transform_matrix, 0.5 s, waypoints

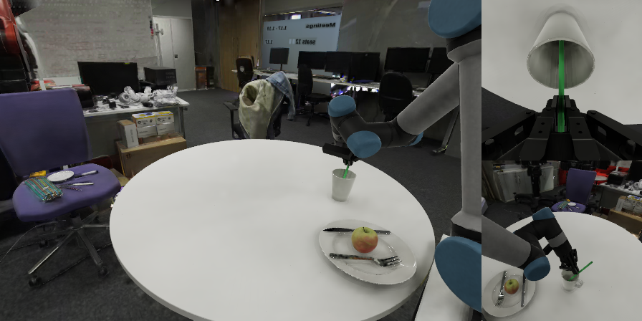R 483 -312 155, 1 -57 -82, 100 2 0, 7. Camera 174 611 562, 62 -66 -42, -73 -69 0
matrix: -0.019 1.000 0.011 0.483 0.825 0.021 -0.565 -0.312 -0.565 -0.002 -0.825 0.155; gripper: 0.007

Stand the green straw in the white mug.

matrix: -0.019 1.000 0.008 0.483 0.825 0.020 -0.564 -0.312 -0.564 -0.004 -0.826 0.152; gripper: 0.047
